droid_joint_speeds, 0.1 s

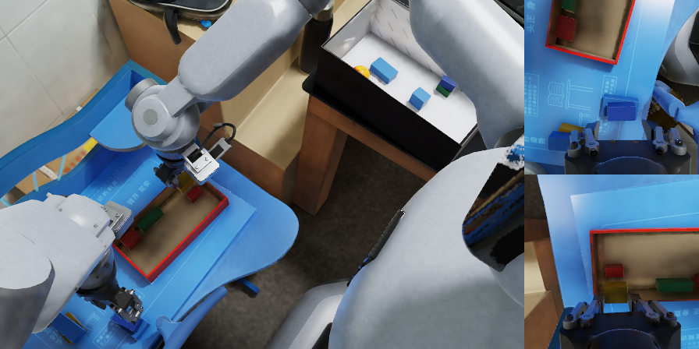R joints -145 -73 87 88 -8 10 -60, 488 -44 1, 12 -2 -99, 11 99 -1, 33. L joints -63 -78 136 -102 -87 30 25, 401 224 34, -9 17 -98, -98 -18 6, 62. Camera 126 184 912, 24 -33 -91, -81 -58 0

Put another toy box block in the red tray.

[-0.09, -0.01, -0.01, -0.05, -0.08, -0.03, 0.04, 0.71, 0.00, 0.00, 0.00, 0.00, 0.00, 0.00, 0.00, 0.32]
